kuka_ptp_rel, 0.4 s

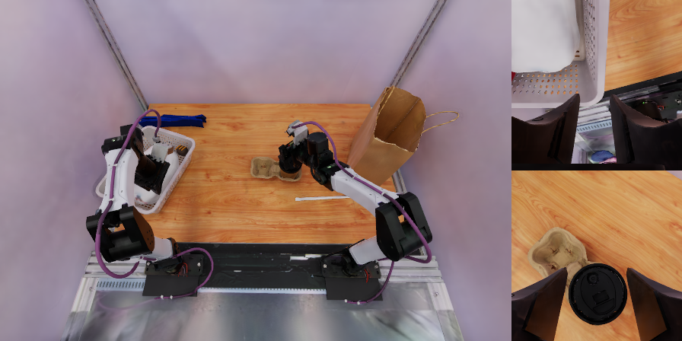R joints 27 84 50 8 -8 -8, 381 -96 163, 74 53 -43, 60 -79 6, 74. L joints 16 80 73 -75 6 36, 222 372 163, 15 -6 -99, -35 -94 1, 36. Camera -172 12 954, 51 1 -86, 1 -100 -1

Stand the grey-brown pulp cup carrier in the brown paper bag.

R: PTP_REL {A1 0.00, A2 10.71, A3 18.48, A4 -20.09, A5 -6.63, A6 -12.47}
R: GRIP(56.1)
L: GRIP(36.6)
